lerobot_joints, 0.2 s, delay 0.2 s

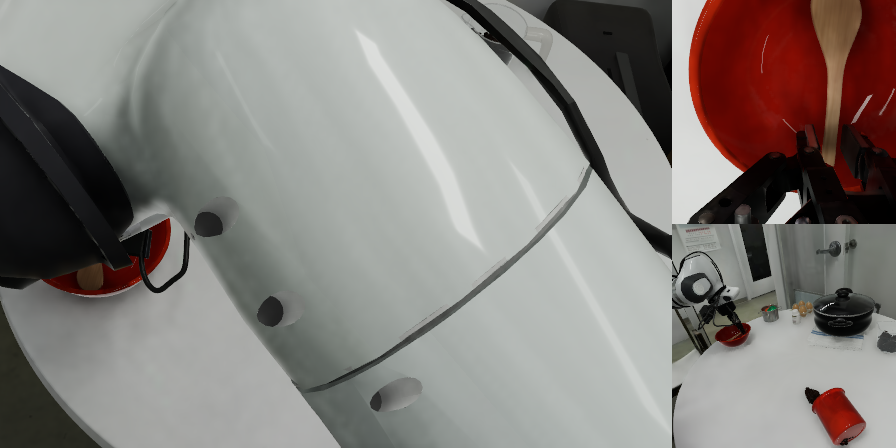R joints 43 66 -14 -99 13 174 38, 585 276 42, 24 -5 -97, 21 98 0, 21. Camera 1 197 862, 55 -18 -81, -10 -98 15
{"j1.pos": 42.5, "j2.pos": 66.3, "j3.pos": -14.3, "j4.pos": -98.9, "j5.pos": 13.0, "j6.pos": 174.3, "j7.pos": 37.8, "grip.pos": 25}

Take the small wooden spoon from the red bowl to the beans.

{"j1.pos": 42.7, "j2.pos": 65.6, "j3.pos": -14.4, "j4.pos": -99.6, "j5.pos": 12.7, "j6.pos": 174.1, "j7.pos": 37.9, "grip.pos": 24}
